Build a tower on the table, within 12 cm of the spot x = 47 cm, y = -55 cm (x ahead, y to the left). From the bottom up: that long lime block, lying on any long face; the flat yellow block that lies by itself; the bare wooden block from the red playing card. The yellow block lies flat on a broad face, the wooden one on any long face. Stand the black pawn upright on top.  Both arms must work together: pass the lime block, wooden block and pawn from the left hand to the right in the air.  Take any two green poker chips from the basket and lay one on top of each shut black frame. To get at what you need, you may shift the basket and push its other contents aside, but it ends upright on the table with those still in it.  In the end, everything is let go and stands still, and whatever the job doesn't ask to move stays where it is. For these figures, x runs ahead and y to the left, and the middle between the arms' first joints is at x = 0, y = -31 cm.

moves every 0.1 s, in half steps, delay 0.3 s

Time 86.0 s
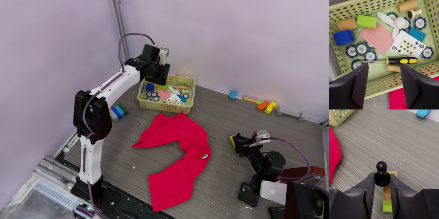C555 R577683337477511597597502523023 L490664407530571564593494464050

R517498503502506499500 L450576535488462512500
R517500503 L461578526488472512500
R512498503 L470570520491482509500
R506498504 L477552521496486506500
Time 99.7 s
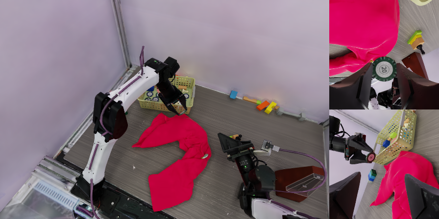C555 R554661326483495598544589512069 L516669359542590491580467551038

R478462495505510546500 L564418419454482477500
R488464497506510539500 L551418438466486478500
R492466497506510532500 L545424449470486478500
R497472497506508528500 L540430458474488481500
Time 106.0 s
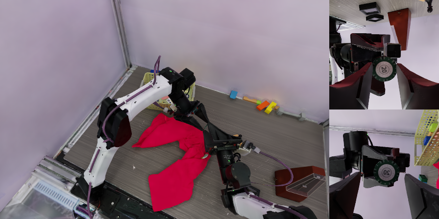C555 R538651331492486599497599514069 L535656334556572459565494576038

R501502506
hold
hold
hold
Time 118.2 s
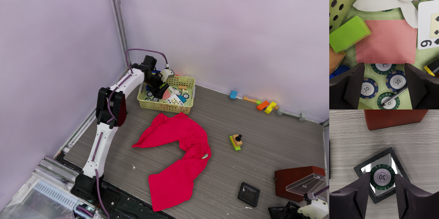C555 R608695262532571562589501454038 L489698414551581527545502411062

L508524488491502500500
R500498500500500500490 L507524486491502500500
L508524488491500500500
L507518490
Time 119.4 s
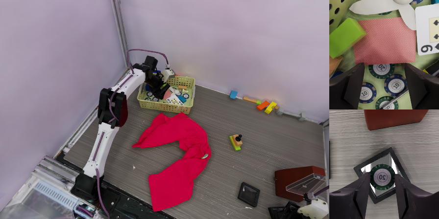C555 R608695262532571562589501454038 L491701413552582524544498410062

R500498500500500500504
R500498500500500500514 L500500500500500500469
R500498500500500500512 L500500500500500500469
R500498500500500500510 L500500500500500500477
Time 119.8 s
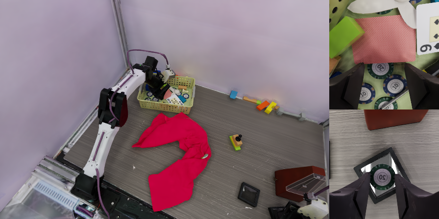C555 R608695262532571562589501454039 L491701413552582524544498410059

L498500501500500500494
L498500501502500499494
L500500500502502499494
R500490500 L498498501500500500504
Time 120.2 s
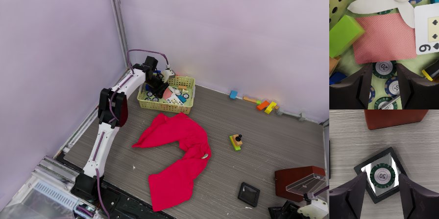C555 R607695261532572562589501454050 L491701413552582524544498410039

R499484498 L498494501
R499462494 L498486501
R499442492 L498480501
R496422491 L496470500
R492416488 L494462501
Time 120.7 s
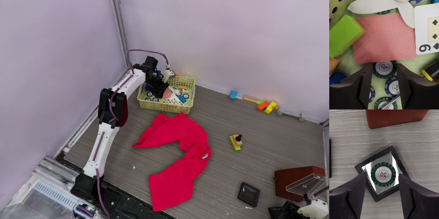C555 R607692261532571562589501454050 L491701413552582524544498410039

R486426489498498505500 L492434501506496495500
R483438490495498509500 L487408501509492491500
R481462493496498511500 L487378506514486487500
R484474494496498511500 L489350505517484484500
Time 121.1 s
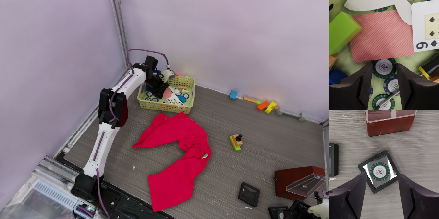C555 R609679261535569563588498453050 L490700411551583522544496410039

R487484495497498508500 L493330510522480481500
R489492496499498507500 L492358512521484484500
R493496499 L489400509515488489500
R497482499 L491404509515488489500
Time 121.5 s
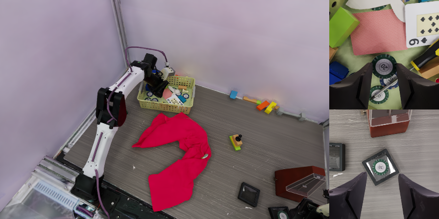C555 R607672260534571562589499453050 L491687410554580526549496413039

R500462500502500504500 L492394506516484486500
R513448499503506501500 L502390490516486486500
R522450495504508500500 L514384476518490487500
R529474487505514502500 L530398460521496488500
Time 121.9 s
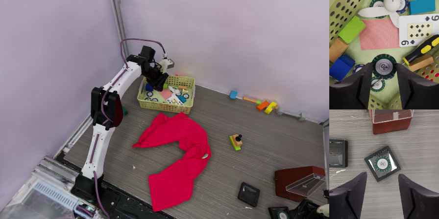C555 R607668259534571562588499453050 L491681409555578529553494416039

R538492481507518501500 L543420450521502493500
R531500486507514501500 L544442456517502494500
R531500491508512499500 L547448459518504496500
R533502496507512497500 L542452461520502495500
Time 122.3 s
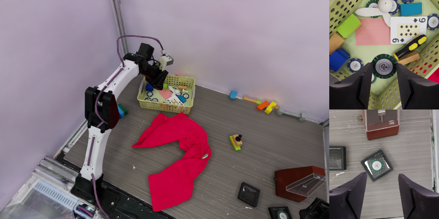C555 R611663257539569561585498448050 L493674402557576531555493417039

R534502498507512497500 L535452460521500497500
R530506500508510499500 L538446457521500497500
R525508497507510501500 L548440456524502496500
R521510497507508501500 L551444453522504495500
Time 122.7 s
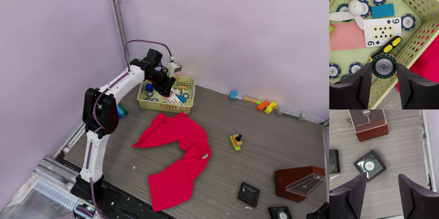C555 R615662255544567560582497442050 L502676390558577525549491413039

R514512502505506502500 L533448472520500495500
R509514505506502504500 L532452473520500495500
R507516506504502505500 L533454470520498495500
R504516505504502505500 L539458454520500495500
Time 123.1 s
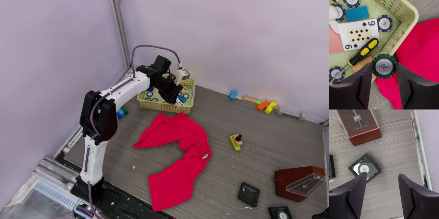C555 R618661254548565559580496440050 L510675381560577523544492411039

R504516505502502505500 L534452467519500494500
R503516503504502505500 L541450464519500494500
R503514503 L540452467518500492500
R501508502 L544458456519500494500
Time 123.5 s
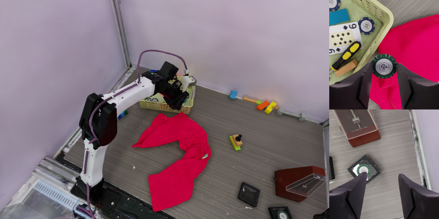C555 R618661254548565559580497440050 L516676371560577521541493409039

L532458468517498494500
L539456465518500492500
L539456465518500492500
L544460456518500492500
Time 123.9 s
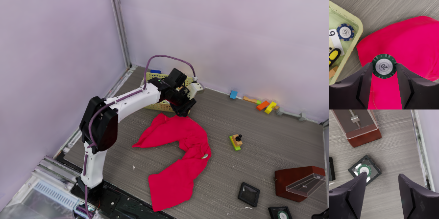C555 R618663255547565560579499439050 L523677361560578518536494407039

L535456471518498492500
L541458464517500490500
L542458466517498490500
L548460456516500491500
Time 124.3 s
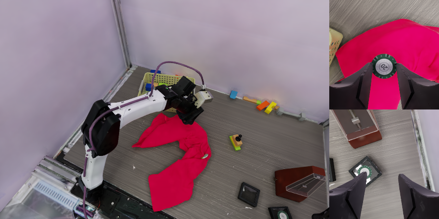C555 R619663255547565560579499439050 L529678353560578516532494405039

L538458472516498491500
L544460465515500489500
L544464467515498489500
L552468459515500489500
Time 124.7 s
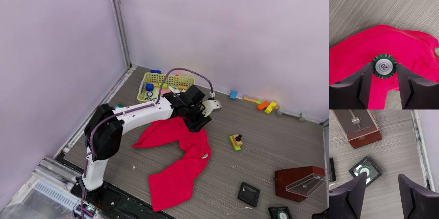C555 R619663255547565560579499439050 L536678343561578513527495404039

L543470474513498490500
L547476468513500490500
L550480469512498492500
L560486462512500492500
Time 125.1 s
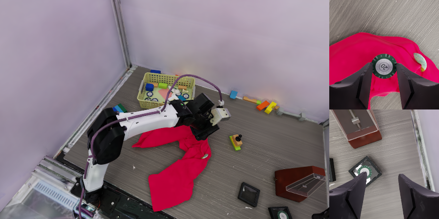C555 R619663255547565560579499439050 L542678333562578511523496403039

L553484476512498492500
L557482470511498491500
L559478469512498488500
L568476461512500488500
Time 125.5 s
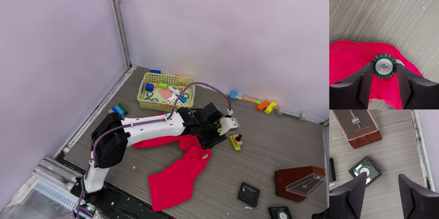C555 R619663255547565560579499439050 L548680323562578507518495402039

L558476474512498488500
L561478470512500488500
L560480469510498489500
L571480462510500489500
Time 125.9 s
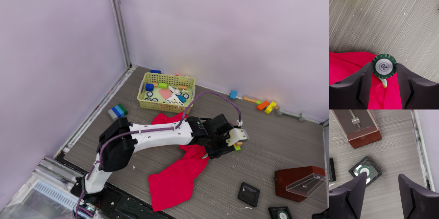C555 R618663255547565560579499439050 L554682314562578505514496401039

L558478474510498489500
L554482465509500491500
L552484464509498491500
L563484459509498491500
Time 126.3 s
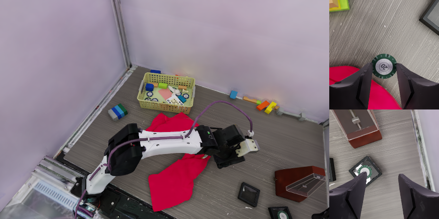C555 R618663255547565560579499439050 L562683306563578503509496401039

L565490449509500491500
L564494443508502494500
L554492454508500494500
L549490467508498494500
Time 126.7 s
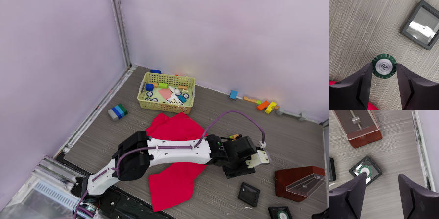C555 R618663255547565560579499439050 L569685296564577501505496400039

L540488478508496494500
L537484485508496494500
L534484489508496494500
L525482497508494494500
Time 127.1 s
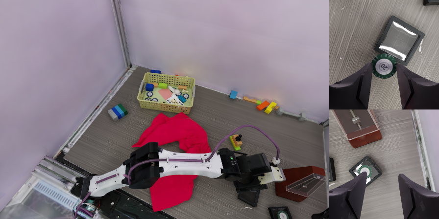C555 R618663255547565560579499439050 L576688286563577497500496400039

L522482499508494494500
L520482504508494494500
L524480505507494492500
L523482503507494492500
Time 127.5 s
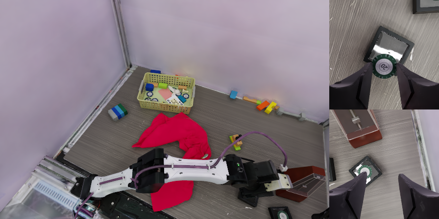C555 R618663255547565560579499439050 L580690282563578496498496400039

L521482502507494492500
L520480504507494492500
L520478506507494492500
L520478511509494491500
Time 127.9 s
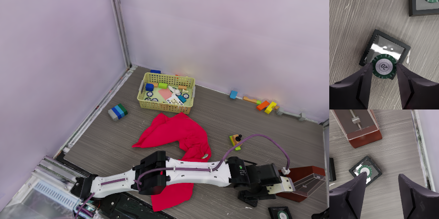C555 R618663255547565560579499439050 L581691280562578496498496400039

L517478514509494491500
L514478516507492492500
L512476517507492492500
L512474517507492492500
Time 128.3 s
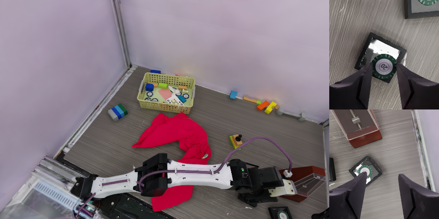C555 R618663255547565560579499439050 L582691278562578495497496400039

L514474518509494491500
L514474518509494491500
L514476516507494492500
L509484511506496493500
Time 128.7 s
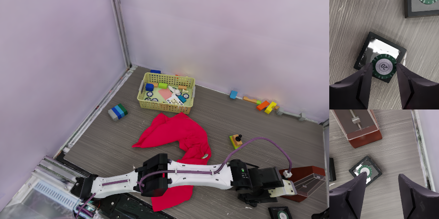C555 R618663255547565560579499439050 L582691279563578496498497400039

L505492506
L503496503
hold
hold
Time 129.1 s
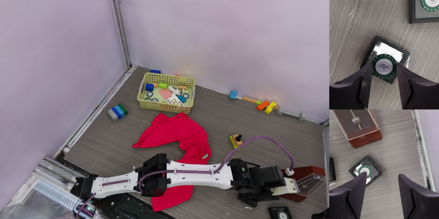C555 R618663255547565560579499439050 L583689281564577500500500400039

hold
hold
L497498499
L499492498
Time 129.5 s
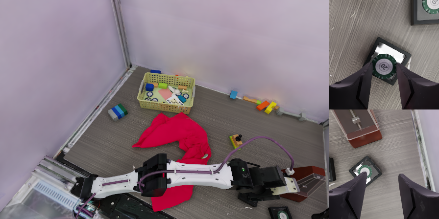C555 R618663255547565560579499439050 L584689281565576501501500400039

L499490498
L501484497
L501484497
L501484497
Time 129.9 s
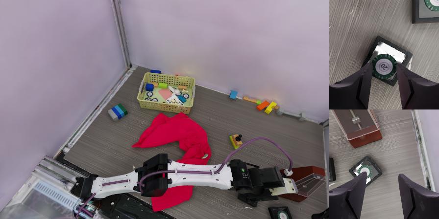C555 R618663255547565560579499439050 L583691281564577501501500400039

L501486497
L502488499
L502496499
L500506500
L499514498499500498500
L500520500500500496500
L504514498
